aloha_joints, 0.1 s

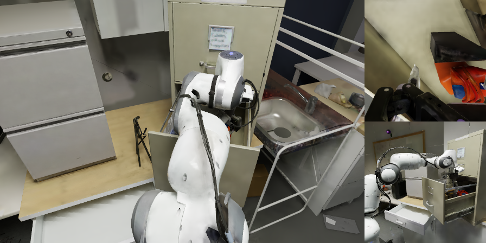R joints -11 17 -25 -77 7 105 31, 594 -367 316, 17 -12 -98, 91 41 11, 86. Camera -53 4 929, 75 -23 -63, -30 -95 -1
[-0.188, 0.305, -0.442, -1.345, 0.120, 1.831, 0.534, 0.98]

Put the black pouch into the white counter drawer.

[-0.207, 0.375, -0.427, -1.272, 0.169, 1.780, 0.529, 0.98]
